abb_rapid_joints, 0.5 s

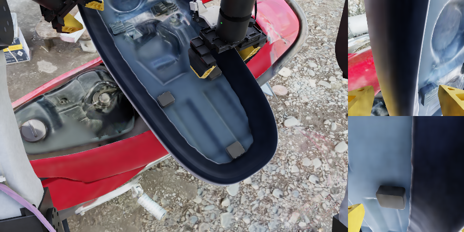R joints 25 117 101 -67 2 -7, 381 -56 711, 12 2 -99, 54 -84 5, 93. L joints 14 120 103 -51 38 -10, 490 248 748, 44 -53 -73, 12 -76 63, 63. Camera -118 36 1125, 64 1 -76, 4 -100 1
T_ROB_R: MoveAbsJ [25.2,116.7,101.2,-67.5,1.7,-7.5], vmax, fine, tool0;
T_ROB_R: g_MoveTo 93.0;
T_ROB_L: MoveAbsJ [14.1,120.0,103.3,-51.2,38.5,-10.0], vmax, fine, tool0;
T_ROB_L: g_MoveTo 62.7;

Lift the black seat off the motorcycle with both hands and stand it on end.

T_ROB_R: MoveAbsJ [24.7,117.1,99.0,-64.0,1.2,-7.4], vmax, fine, tool0;
T_ROB_L: MoveAbsJ [13.7,120.8,101.5,-47.8,37.3,-10.8], vmax, fine, tool0;
T_ROB_L: g_MoveTo 62.3;
